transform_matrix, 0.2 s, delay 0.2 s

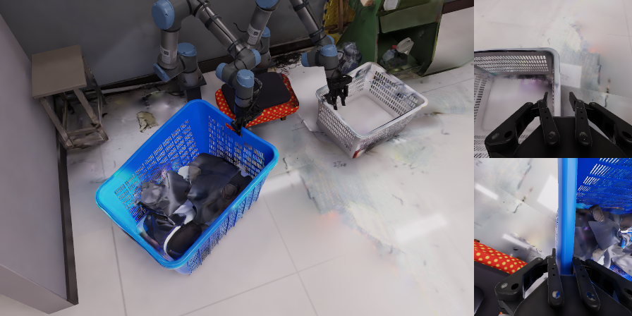R 623 -133 354, 13 -12 -98, 46 -87 17, 26. L 617 428 308, 51 13 -85, 20 -98 -3, 49. Camera 1612 -508 1650, -54 19 -82, 35 94 -1
right matrix: 0.876 0.464 0.132 0.623 0.479 -0.870 -0.120 -0.133 0.059 0.169 -0.984 0.354; gripper: 0.026
left matrix: 0.836 0.195 0.512 0.617 0.148 -0.980 0.132 0.428 0.528 -0.035 -0.849 0.308; gripper: 0.049

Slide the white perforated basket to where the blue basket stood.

right matrix: 0.876 0.461 0.140 0.621 0.477 -0.870 -0.124 -0.139 0.065 0.175 -0.982 0.357; gripper: 0.000
left matrix: 0.837 0.194 0.512 0.618 0.147 -0.980 0.131 0.428 0.527 -0.035 -0.849 0.308
